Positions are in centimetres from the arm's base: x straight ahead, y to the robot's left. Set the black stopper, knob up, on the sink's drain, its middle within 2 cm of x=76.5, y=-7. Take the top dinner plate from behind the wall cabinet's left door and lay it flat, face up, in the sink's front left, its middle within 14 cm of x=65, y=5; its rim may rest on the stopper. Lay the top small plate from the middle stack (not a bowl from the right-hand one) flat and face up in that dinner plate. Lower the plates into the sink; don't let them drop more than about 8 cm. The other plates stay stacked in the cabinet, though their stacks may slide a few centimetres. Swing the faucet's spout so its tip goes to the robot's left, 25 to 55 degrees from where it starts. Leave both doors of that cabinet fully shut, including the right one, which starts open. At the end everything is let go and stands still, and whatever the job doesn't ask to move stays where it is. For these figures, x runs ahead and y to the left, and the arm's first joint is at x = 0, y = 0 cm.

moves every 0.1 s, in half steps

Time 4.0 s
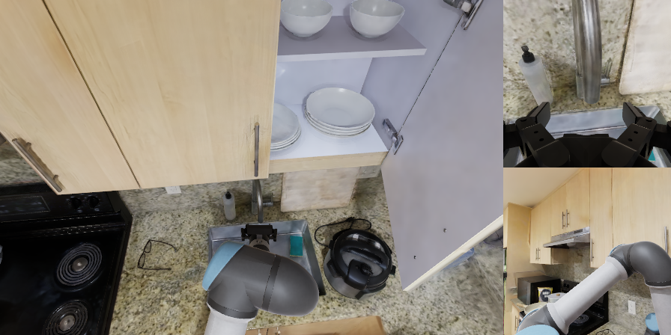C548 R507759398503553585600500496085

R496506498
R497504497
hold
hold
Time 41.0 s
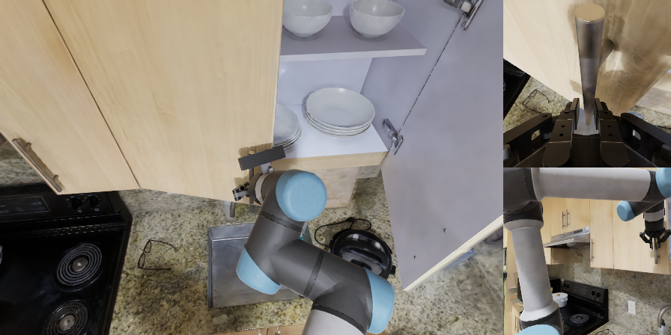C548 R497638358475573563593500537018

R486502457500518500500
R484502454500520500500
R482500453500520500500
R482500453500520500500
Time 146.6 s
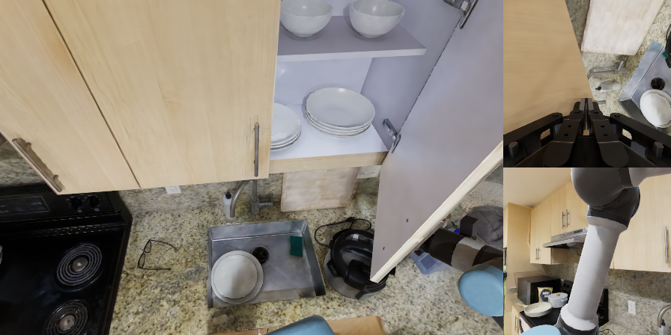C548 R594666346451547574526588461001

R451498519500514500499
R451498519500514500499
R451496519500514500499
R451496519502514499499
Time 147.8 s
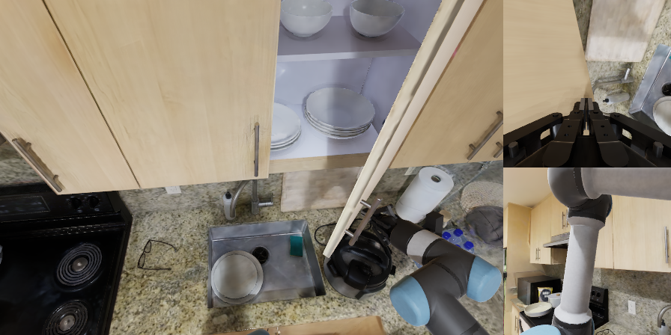C548 R579666355465547581519588457001

R457498527500514500499
R459498528502514499499
R460498530502514499499
R462498533502514499499
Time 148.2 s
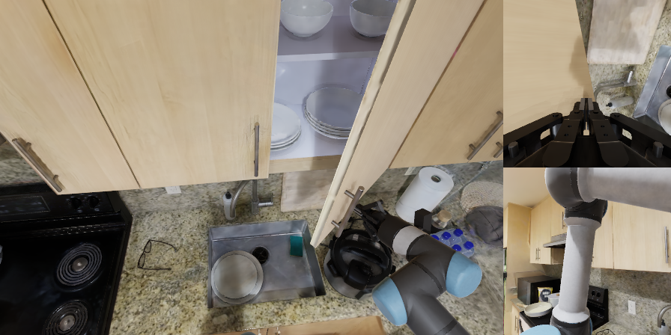C548 R575666358469547583516588456001

R462498533500514500499
R464498535500514500499
R464498535500514500499
R464498535500514500499
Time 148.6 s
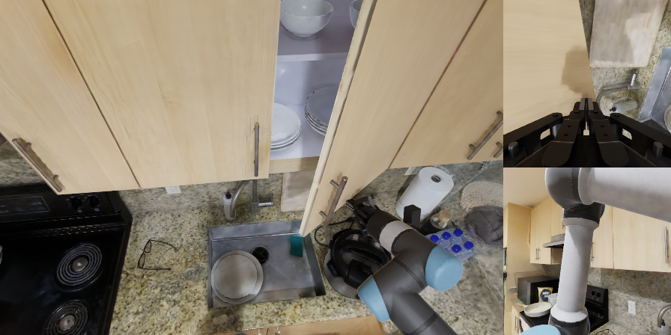C548 R570666363475547585514588455001

R464500535500514500499
R468500536500514500499
R469502538500514500499
R471502541500514500499
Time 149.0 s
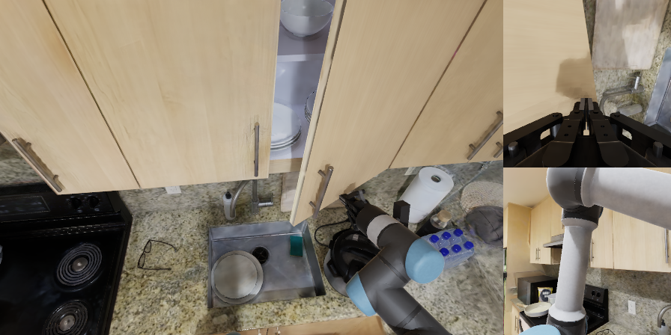C548 R566665367479547586512588454001

R471502541500514500499
R474504541500514500499
R474504541501514502499
R474504541501514502499
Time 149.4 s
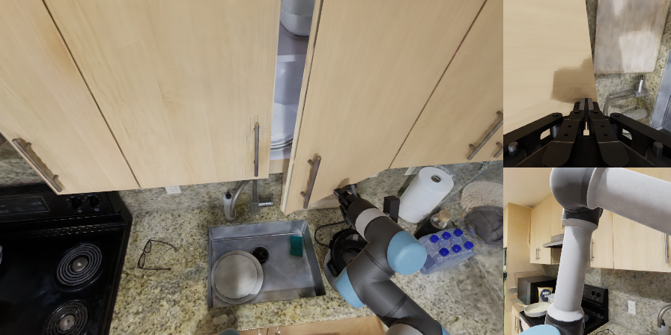C548 R563665372485547587509588454001

R474502541501514502499
R480502532500510500499
R484502531500510500499
R487500528500510500499
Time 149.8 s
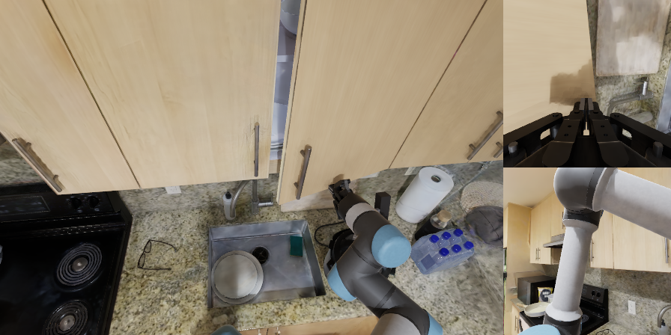C548 R560666377489547588506588454001

R490500529500510500499
R490498529500510500499
R491498528500508500499
R491498528500508500499
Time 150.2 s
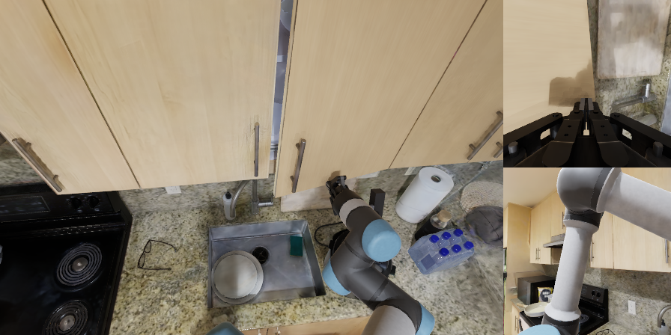C548 R559666380492547588504588453001

R492498525500506500499
R493500523500506500499
R495500519500506500499
R495500517
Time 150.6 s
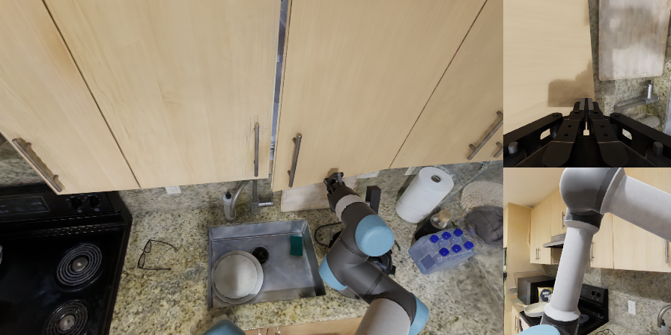C548 R558666383494547588503588453001

R497498515500506500499
R496498514
R496498514
R497498513
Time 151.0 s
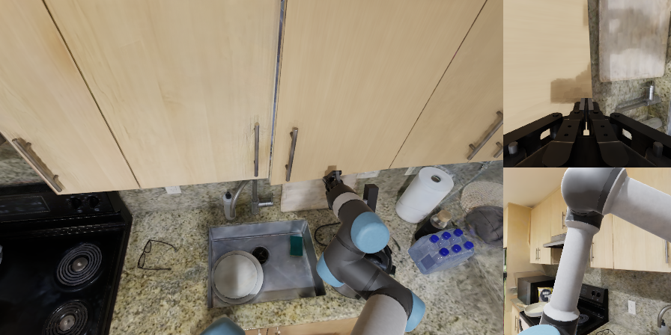C548 R558666384496547588502588453001

R496498511502504499499
R498498510
R498498510
R499498508
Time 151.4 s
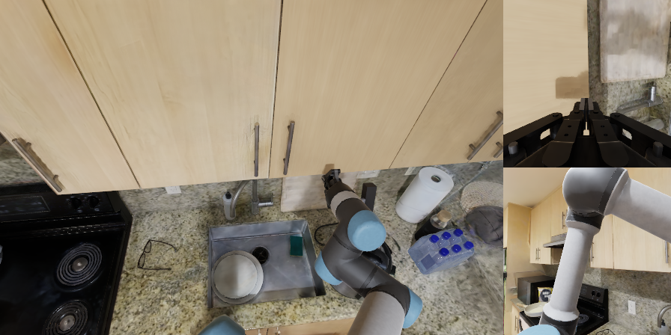C548 R557666386497547588501588453001

R499498508500504500499
R499500508
R499500508
R498500507
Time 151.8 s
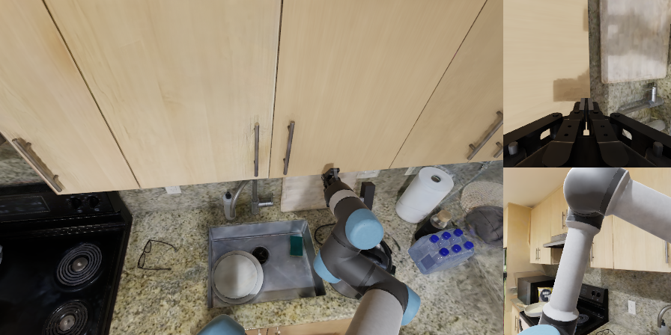C548 R557666387498547588501588453001

R498498507
R498498507500502500499
R498498507
R499498506
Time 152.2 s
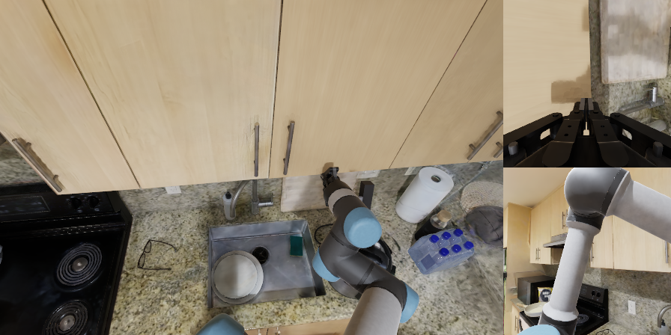C548 R556666388498547588500588453001

R499498506
hold
hold
hold
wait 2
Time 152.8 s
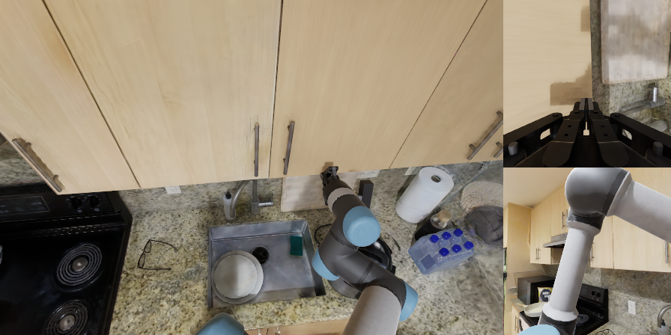C548 R556666388499547588500588453001

R502478480500502500516
R503458462500502500516
R505438442500502500534
R505424429500500500534
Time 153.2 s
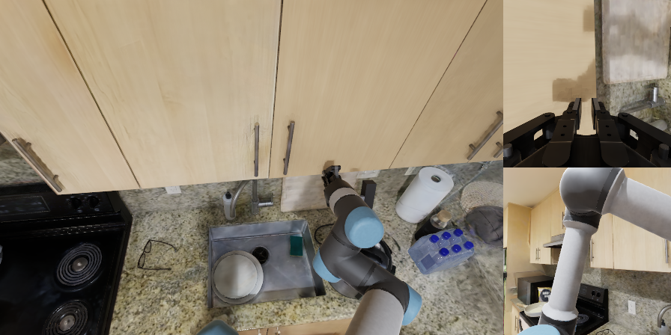C548 R557661385499547588500588453015

R505418424500500500539
R506414421500500500535
R504414419500500500539
R504414419500500500535
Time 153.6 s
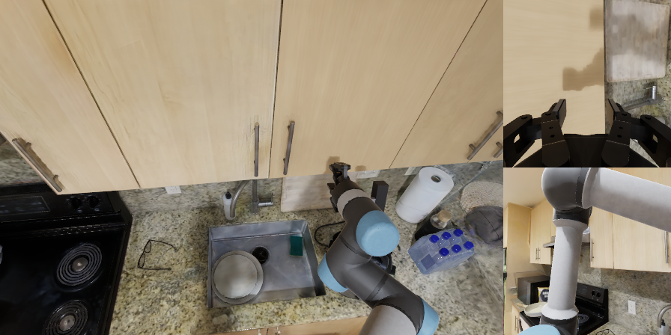C548 R557652377499547588500588453049

R503434436500500500521
R502456455500500500518
R500476472500500500505
R500490484
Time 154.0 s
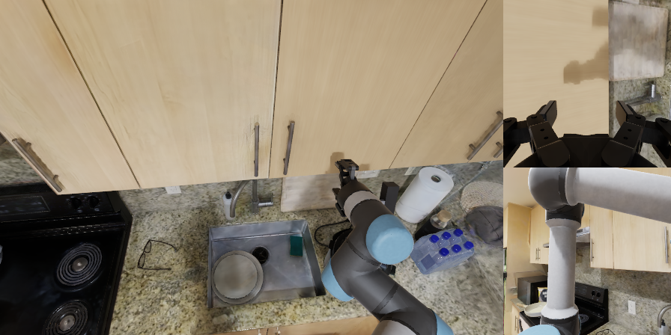C548 R558645371500547589501589453070

R500496490
R499500493
R499500496
hold
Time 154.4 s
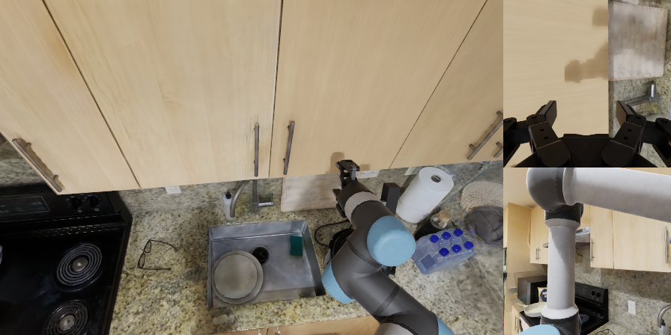C548 R558644369500547589501589453070

hold
hold
hold
hold
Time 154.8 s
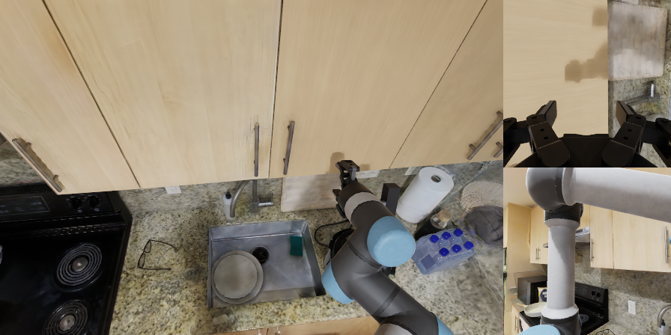C548 R558644369500547588500588453070

hold
hold
hold
hold
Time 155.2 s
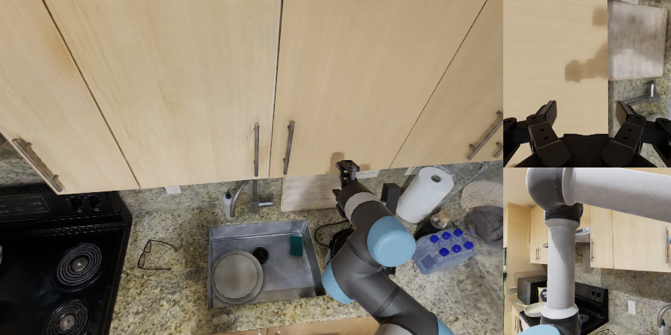C548 R558644369500547588500588453070

hold
hold
hold
hold
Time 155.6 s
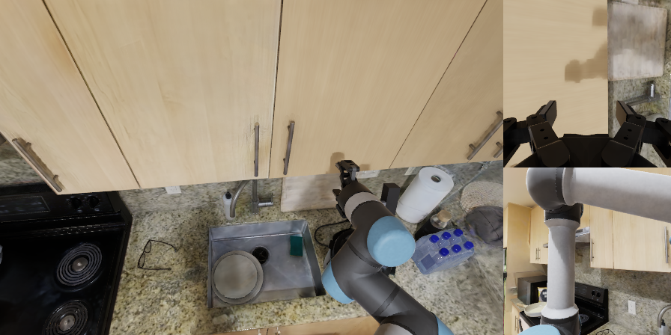C548 R558644369500547588500588453070

done
